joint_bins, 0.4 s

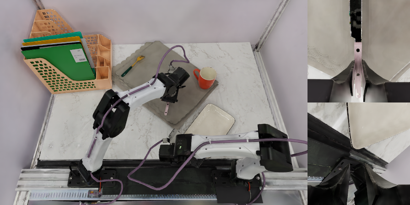R joints 81 88 58 -77 24 35, 72 -158 93, 36 -31 -88, 68 -56 47, 27. L joints -47 126 103 -45 -17 -30, 357 -31 60, 46 -7 -89, -22 -98 -3, 11. Camera -161 20 950, 49 2 -87, 0 -100 -2

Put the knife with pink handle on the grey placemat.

128 128 128 128 128 128 79 126 130 125 141 154 178 0
